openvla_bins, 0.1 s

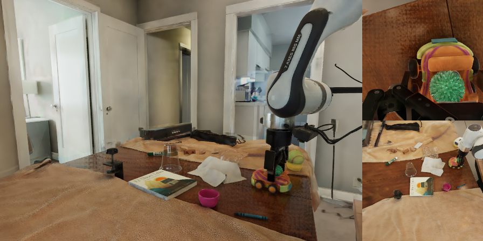R 318 191 693, 1 99 13, -69 10 -72, 88. Camera 315, -1 -99 -12

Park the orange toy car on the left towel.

128 128 128 128 128 128 254
